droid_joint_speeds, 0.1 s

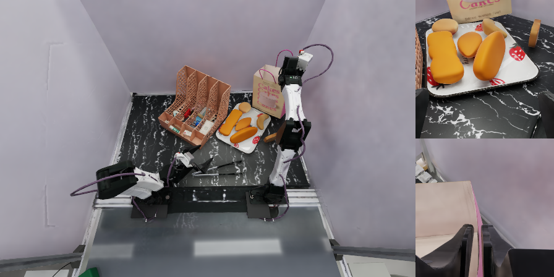R joints -7 123 128 -33 39 11, 556 -474 303, 60 -72 -34, -73 -67 13, 5. L joints -66 73 5 83 -18 5, 174 30 191, 65 -72 24, -74 -67 -1, 88. Camera -196 10 951, 51 0 -86, 0 -100 -1

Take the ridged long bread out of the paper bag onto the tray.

[-0.22, 0.38, 0.65, -0.24, -0.10, 0.20, 1.00, 0.00, 0.00, 0.00, 0.00, 0.00, 0.00, 0.02]
